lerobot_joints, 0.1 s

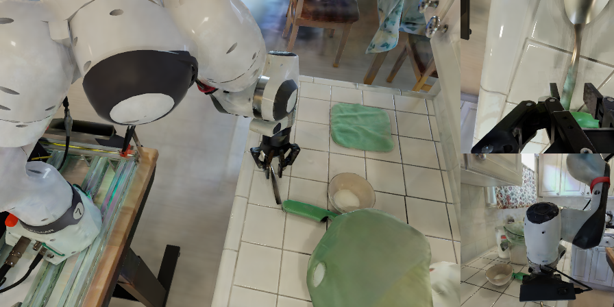R joints 5 40 30 -115 -54 129 147, 480 246 40, 8 -38 -92, 96 29 -3, 34. Camera 427 -226 831, -9 55 -83, 99 16 0
{"j1.pos": 5.0, "j2.pos": 40.0, "j3.pos": 29.9, "j4.pos": -115.3, "j5.pos": -54.3, "j6.pos": 128.6, "j7.pos": 146.5, "grip.pos": 39}

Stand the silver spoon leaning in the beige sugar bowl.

{"j1.pos": 5.6, "j2.pos": 43.1, "j3.pos": 28.1, "j4.pos": -114.0, "j5.pos": -57.0, "j6.pos": 130.9, "j7.pos": 147.6, "grip.pos": 38}
